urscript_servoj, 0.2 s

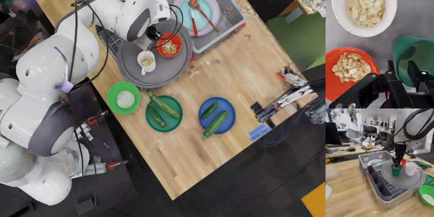R joints 31 25 1 -107 -4 130 4, 537 323 199, -1 -6 -100, -49 87 -5, 27. Camera 438 -36 1140, 3 6 -100, 90 -43 0
servoj([0.5374, 0.4392, 0.0177, -1.8607, -0.0761, 2.2643, 0.0649])
rq_move(177)

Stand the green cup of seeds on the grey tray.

servoj([0.5365, 0.3734, 0.0219, -1.8330, -0.0693, 2.1603, 0.0615])
rq_move(179)
